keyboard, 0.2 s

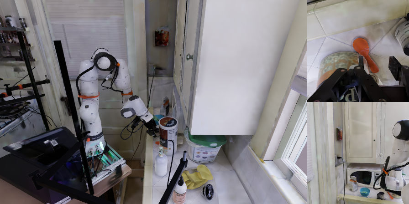R 17 813 1047, 45 89 0, 23 -12 97, 46. Camera 892, 0 46 89, 100 0 0

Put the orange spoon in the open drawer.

> d1 f14 s3 k3 q5 l1 x1
